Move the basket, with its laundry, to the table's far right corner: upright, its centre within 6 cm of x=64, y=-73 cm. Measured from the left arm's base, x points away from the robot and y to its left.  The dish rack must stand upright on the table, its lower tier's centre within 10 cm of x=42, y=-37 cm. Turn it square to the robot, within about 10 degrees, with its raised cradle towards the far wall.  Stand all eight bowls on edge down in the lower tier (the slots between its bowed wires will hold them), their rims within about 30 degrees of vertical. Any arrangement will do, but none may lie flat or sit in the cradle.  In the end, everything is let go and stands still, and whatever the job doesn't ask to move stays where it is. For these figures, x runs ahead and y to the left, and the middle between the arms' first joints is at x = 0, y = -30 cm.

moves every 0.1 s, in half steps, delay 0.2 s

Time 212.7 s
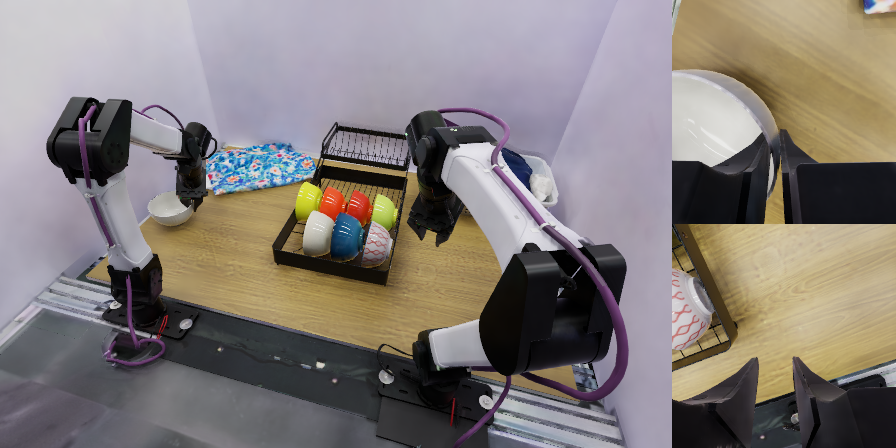C540 R543618378530585544582500443029 L392656453470585542595522524008

L499486499
L500472500
L499440499
L499410499
L501392501504498498493
L506386500507498495493
L523398486506502481493
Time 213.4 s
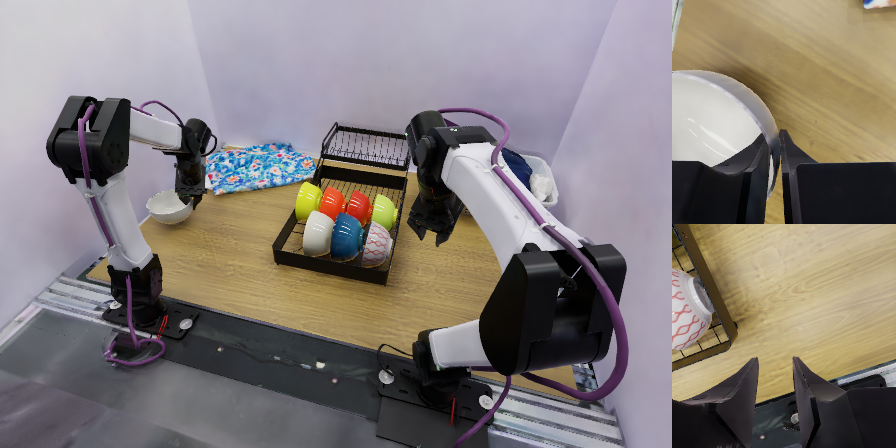C540 R543618378530585544582500443029 L392653453470587540595522523008

L541414472501504469493
L559428464499506456493
L570434461498506448493
L580434461500506443493
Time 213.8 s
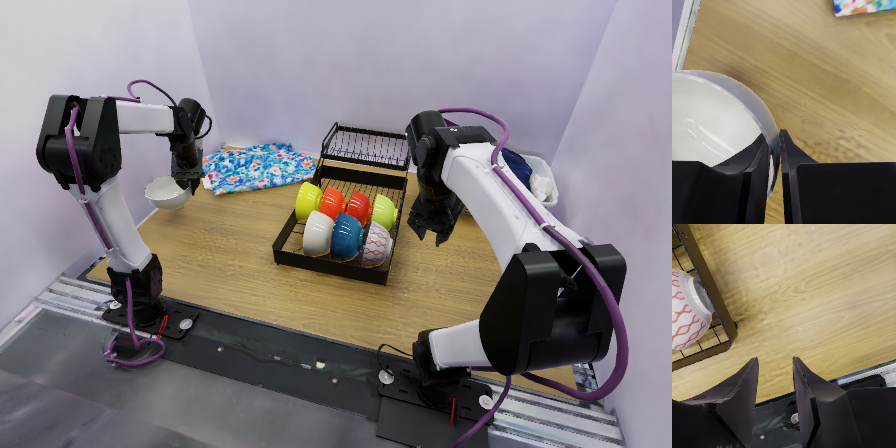C540 R543618378530585544582500443029 L396641452478588542597514521008

L584434463501506442493
L587432465501506439493
L589430467502506438493
L589430467502506438493
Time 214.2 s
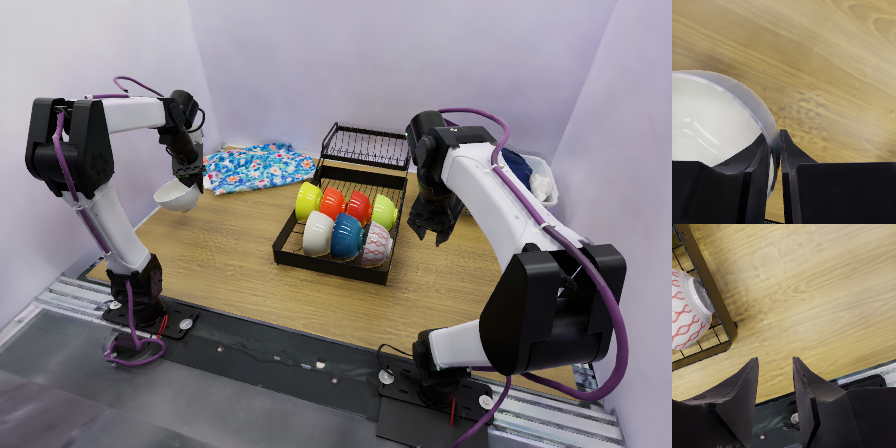C540 R543618378530585544582500443029 L405636447502592539598491517008

L589428467502506438493
L591428464501506436493
L591432461499508435493
L591438458498508434493
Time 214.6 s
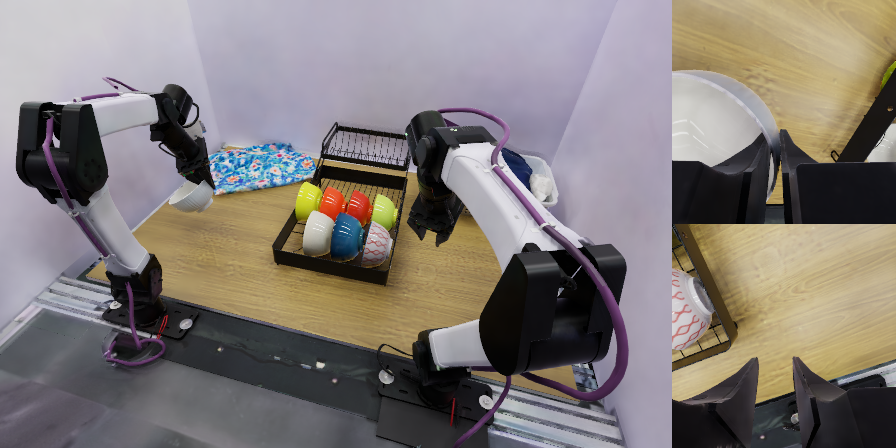C540 R543618378530585544582500443029 L416630443526589539593467514008

L592440456498508434493
L596436462499508432493
L597428466502510432493
L599424467503512430493
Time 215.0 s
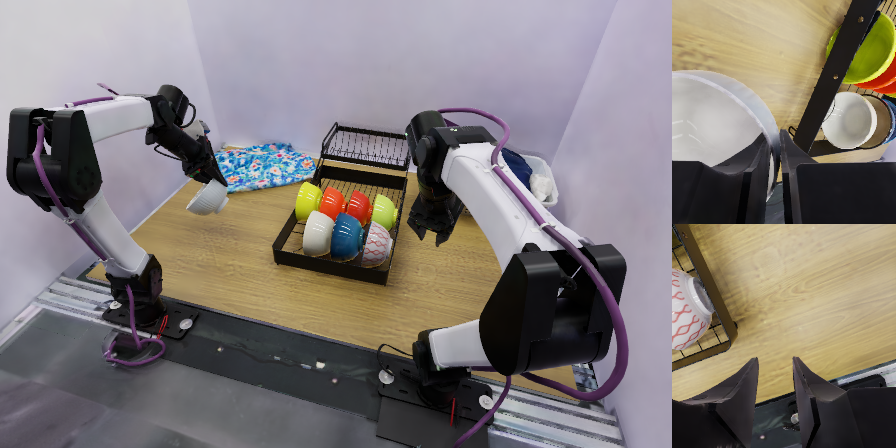C540 R543618378530585544582500443029 L426626437549580535582444513008

L600422466504514429493
L601418464504514429493
L599414465503514428493
L597408466504514426493
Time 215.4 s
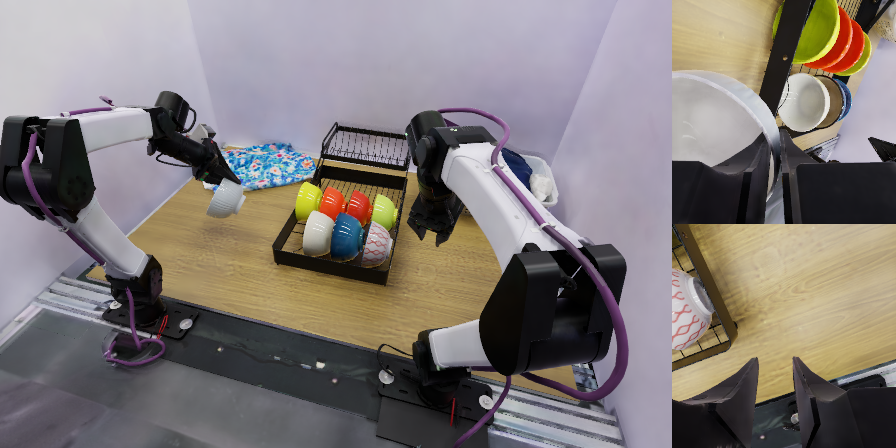C540 R543618378530585544582500443029 L437622433568565533565425513008

L594406466504514426493
L593404465506516427493
L590400465509516427493
L567406476511514443493
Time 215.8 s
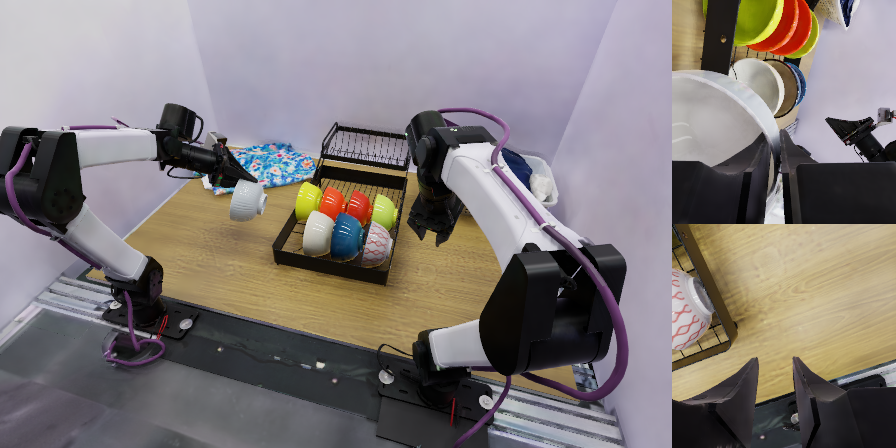C540 R543618378530585544582500443029 L449618428584545530542410514008

L558412477511512446493
L551418479513512450493
L544436478512510457493
L537458479508510467493
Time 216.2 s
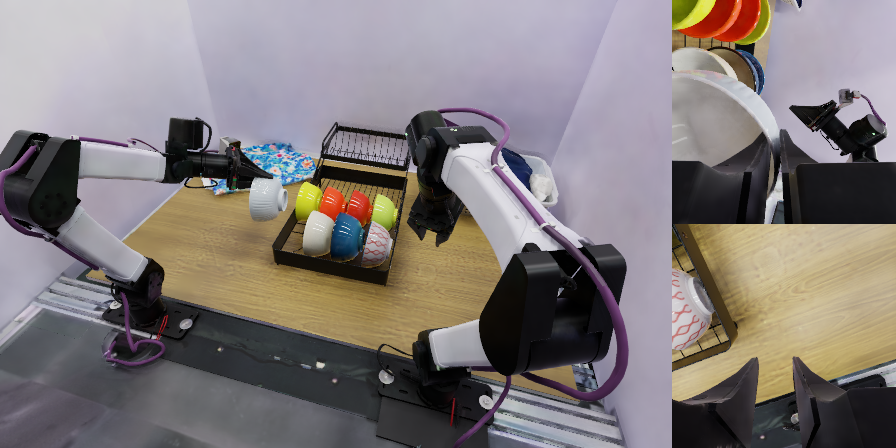C540 R543618378530585544582500443029 L459612425593524527521403513008

L525466487509508475493
L518474492510504480493
L515480492509504484493
L514482491509504487493
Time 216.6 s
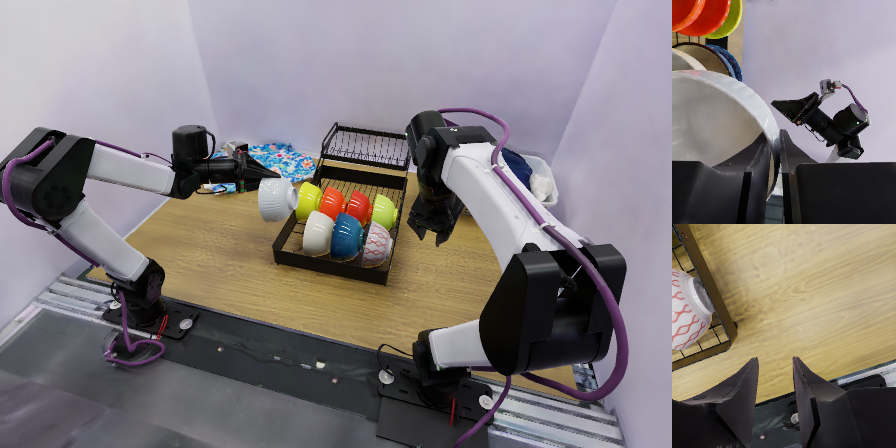C540 R543618378530585544582500443029 L464611423596512525509401513008

L512482492509502490493
L511484494508502491493
L511490494507502493493
L510488495507502493493
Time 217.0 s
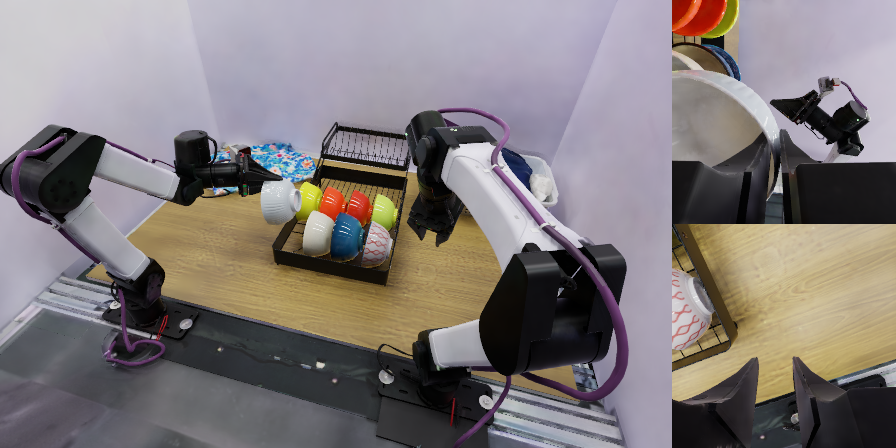C540 R543618378530585544582500443029 L465613422597509523506401512008

L508486497507502493493
L505480497507502493493
L505476497507502493493
L505476497504502493493
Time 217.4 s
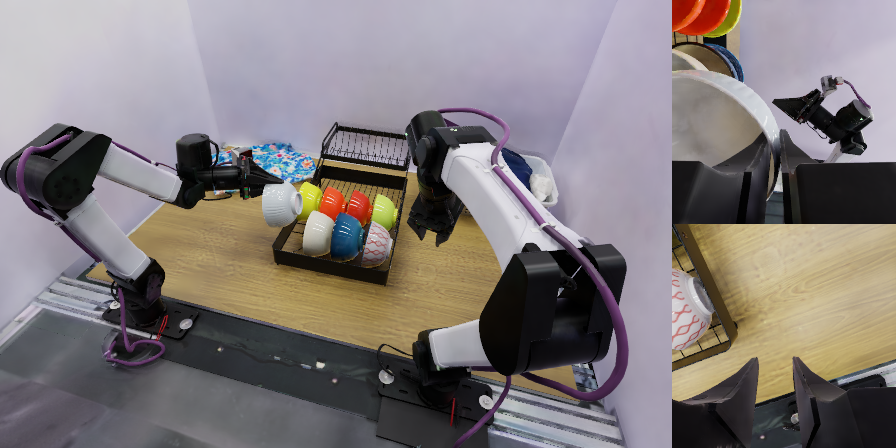C540 R543618378530585544582500443029 L466614422597509523506401511008

L505478497504502493493
L504480496505500494493
L504484496
L501490499
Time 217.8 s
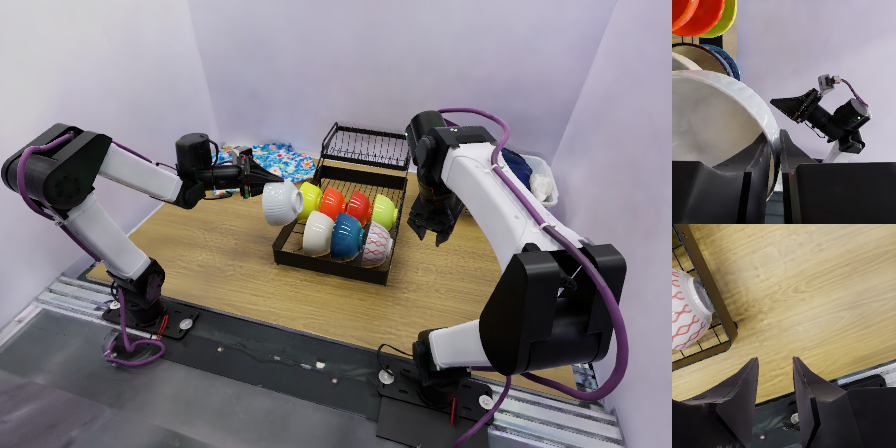C540 R543618378530585544582500443029 L466613422597507523505401510008

L500494500
L499496501
hold
hold
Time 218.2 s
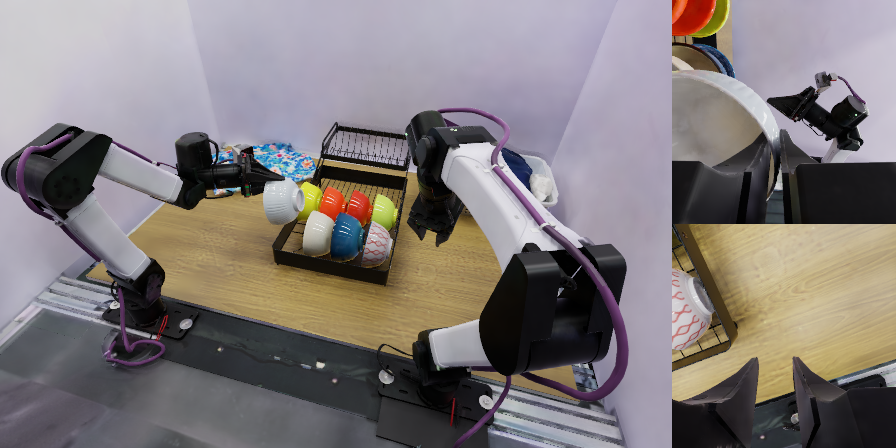C540 R543618378530585544582500443029 L466612421597505522503400509008

hold
hold
hold
hold
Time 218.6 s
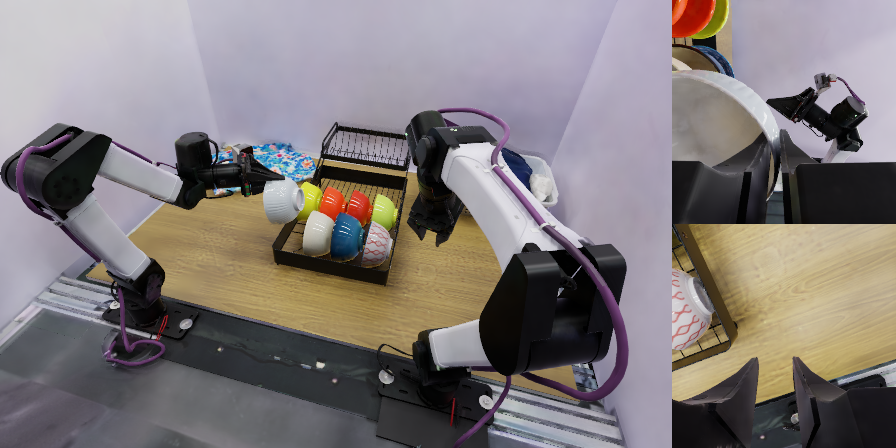C540 R543618378530585544582500443029 L466611422597505523503400509008

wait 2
L503500500497504495493
L507498498498508487493
L511518499495508488493
L514544502491510489493
L514558496493508493493
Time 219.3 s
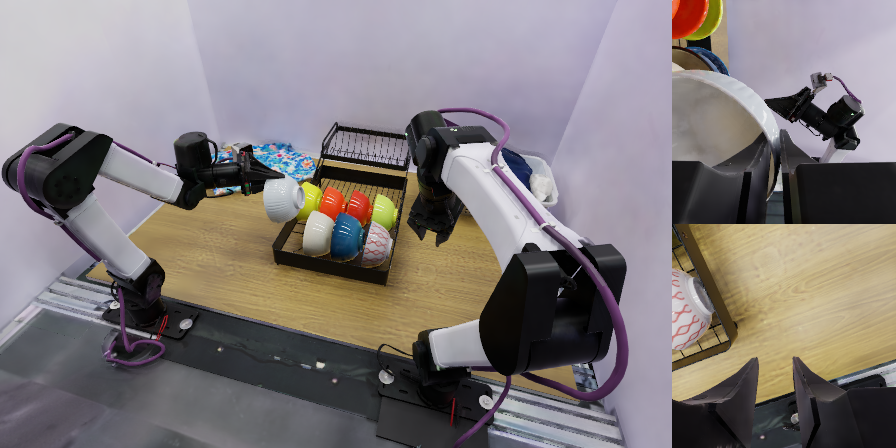C540 R543618378530585544582500443029 L467611422597502523500400508008

L512558492497508495493
L513554488500506494493
L514550491501504496493
L512534492
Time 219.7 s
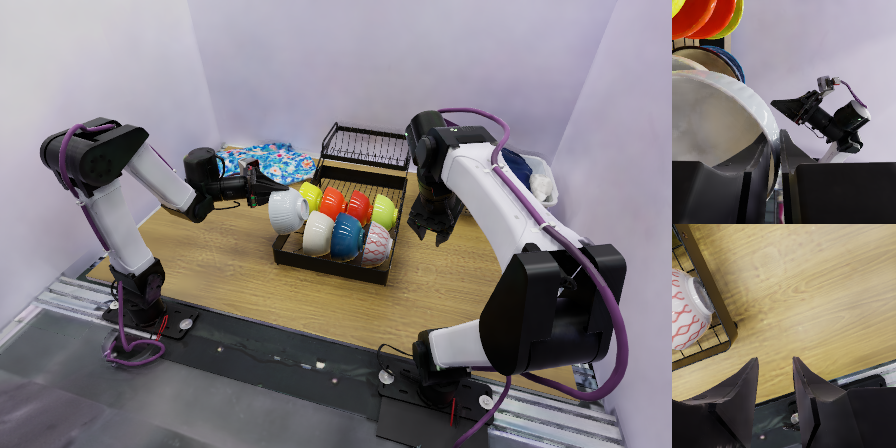C540 R543618378530585544582500443029 L468621423598502521499401514008

L510532495500502500493
L507528498500500503493
L507534501497500506493
L506536500496500507493
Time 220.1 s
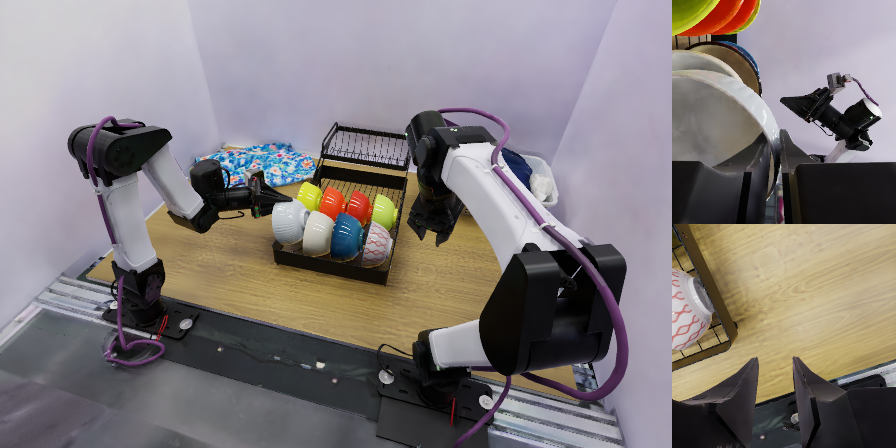C540 R543618378530585544582500443029 L470627421598502519499401515008

L507534498499500516493
L510532498503500521493
L508530497501500520493
L510522498505500521493
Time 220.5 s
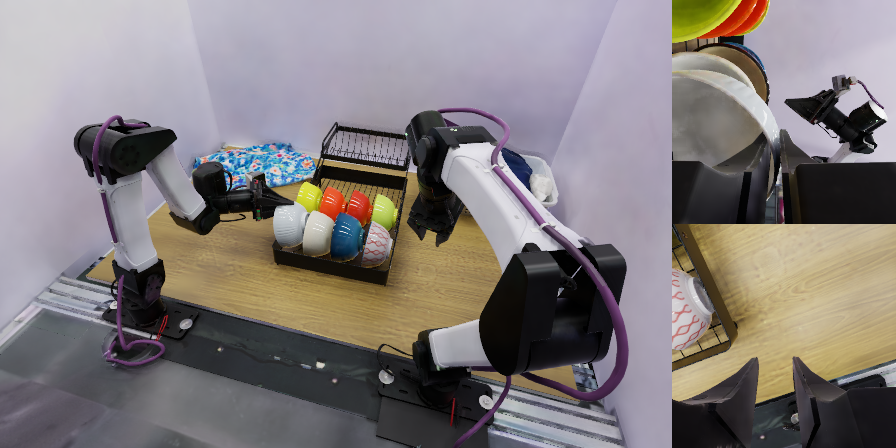C540 R543618378530585544582500443029 L471630421598505519502401516008

L510522501507500522493
L510520504505500521493
L512514505510502522493
L511514502511504523493
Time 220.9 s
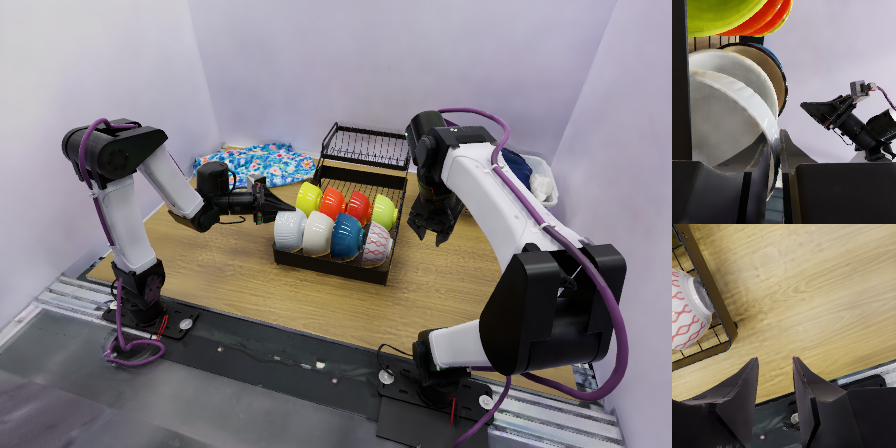C540 R543618378530585544582500443029 L471633420597514520511402515008

L511514502511504523493
L510512501511504521493
L507510501506504514493
L504510501503504511493
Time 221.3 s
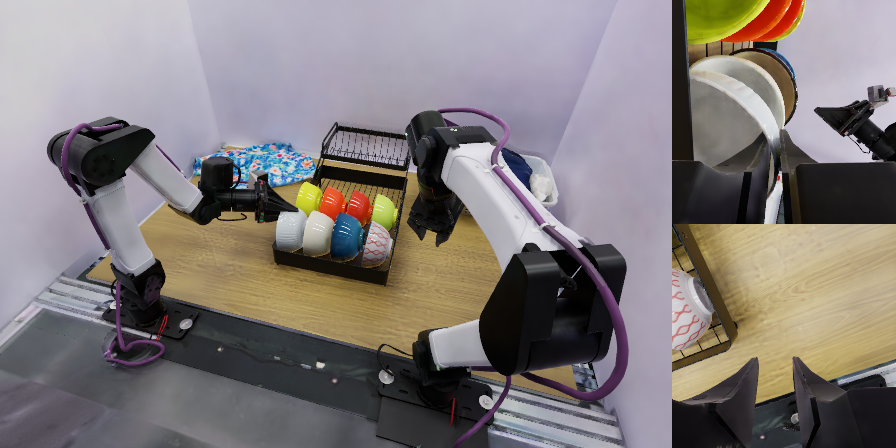C540 R543618378530585544582500443029 L473634420595521521520402511008

L504508501502504507493
L503508500500504506493
L503506500
L503506500
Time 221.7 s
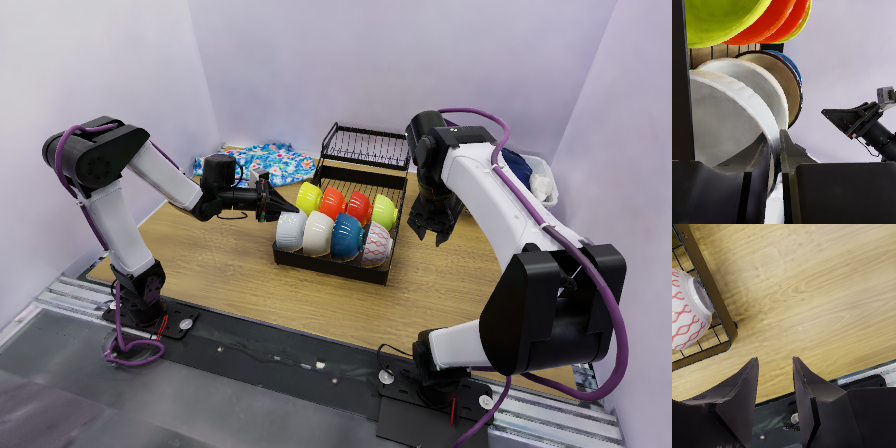C540 R543618378530585544582500443029 L473634420595524521523403509008

L503506497
L501504499
hold
hold
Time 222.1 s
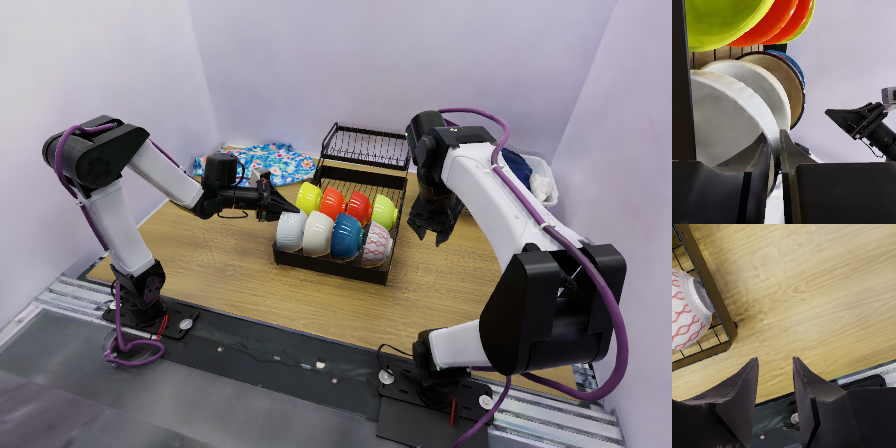C540 R543618378530585544582500443029 L473635421594526520525403508008

hold
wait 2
L500502497500500500524
L500502497499500499524
L500502497499500499522
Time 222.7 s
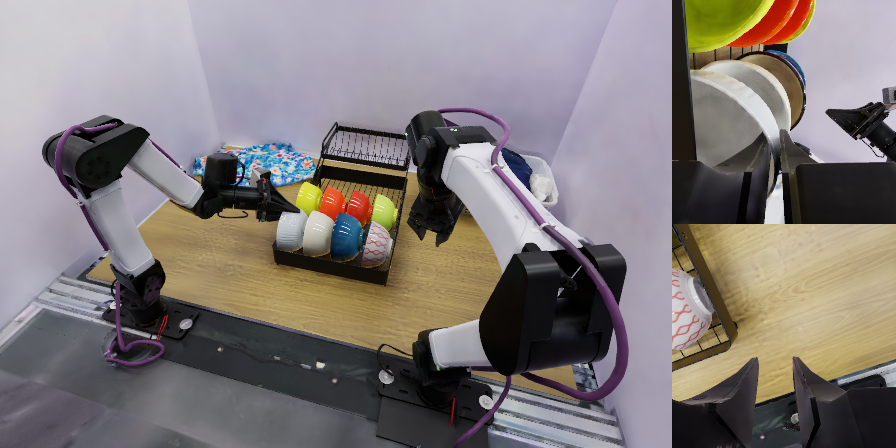C540 R543618378530585544582500443029 L473635421594526520525403507009

hold
hold
hold
hold
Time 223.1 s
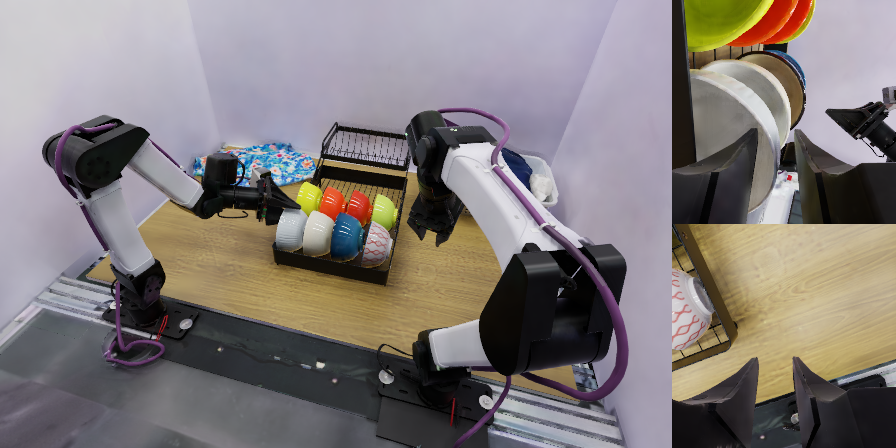C540 R543618378530585544582500443029 L473635421595526520525403507031

L487498502
L476494506
L448488513
L425482518
L420464517
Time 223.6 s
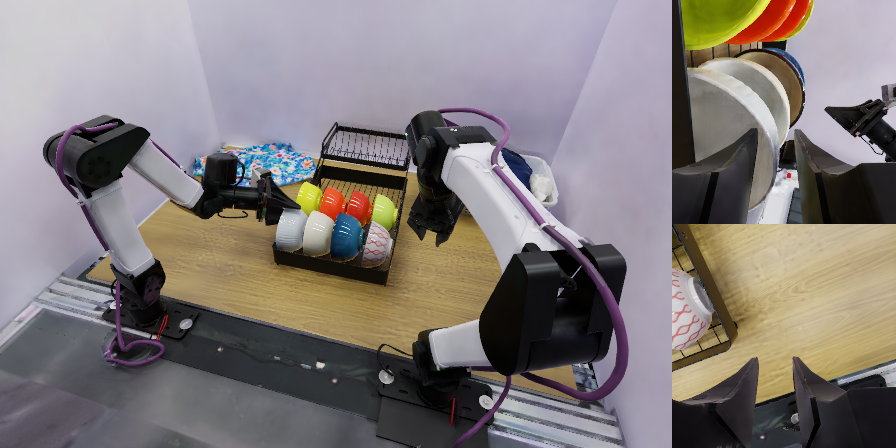C540 R543618378530585544582500443029 L473634421595525519524403508031

L430450507502504504500
L453438496505508507500
L467428495510510509500
L470442497522514514500
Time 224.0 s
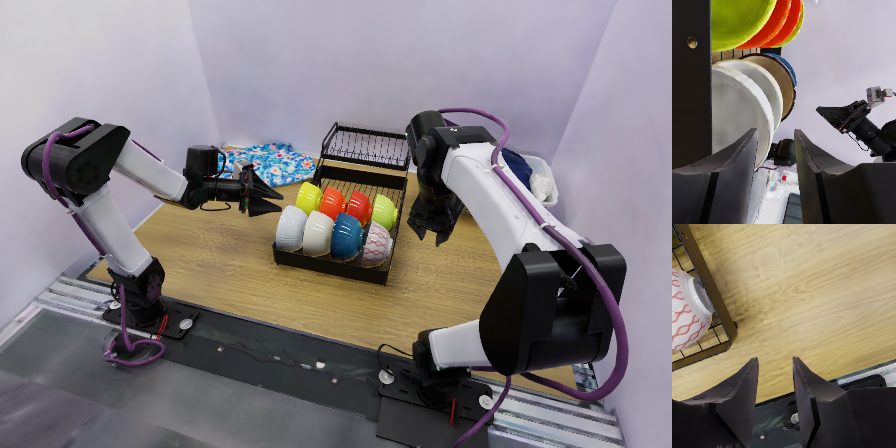C540 R543618378530585544582500443029 L462629425594525522523403509031

L469460496531516519500
L466484496537516522500
L464496495541516526500
L466498493545518524500
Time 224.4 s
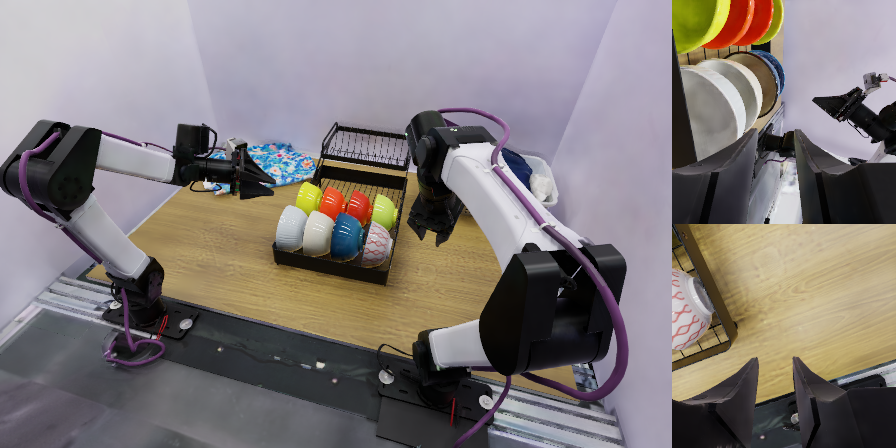C540 R543618378530585544582500443029 L459619426594526520527404495031

L466494496550520525500
L466490499551520524500
L464490498552520525500
L464490498554520524500
